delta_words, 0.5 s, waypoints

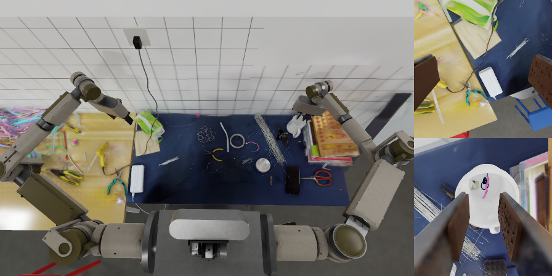R 511 1111 560, 0 100 0, 96 0 -27, 26. L -399 913 457, 12 99 0, 92 -11 -37, 84. Camera 1260, -1 93 37, 100 1 0

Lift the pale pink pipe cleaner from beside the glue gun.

R close 1 L left 78 down 178 away 29 tipaway 3 cw 28 tipleft 1
